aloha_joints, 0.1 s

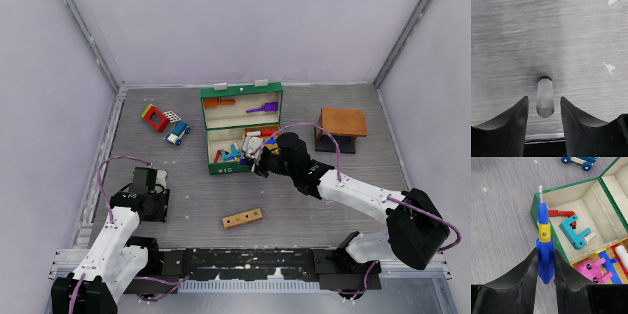R joints 43 78 45 11 -22 -24, 269 7 178, 38 85 -36, 92 -31 24, 16. L joints -7 47 26 -48 -1 -2, 143 290 49, 34 -2 -94, -7 -100 -1, 33. Camera -159 17 955, 50 2 -87, 0 -100 -2
[-0.115, 0.816, 0.455, -0.842, -0.013, -0.041, 0.38, 0.744, 1.368, 0.781, 0.183, -0.385, -0.424, 0.19]

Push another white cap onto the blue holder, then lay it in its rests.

[-0.119, 0.816, 0.455, -0.842, -0.016, -0.044, 0.34, 0.744, 1.368, 0.781, 0.183, -0.385, -0.424, 0.00]
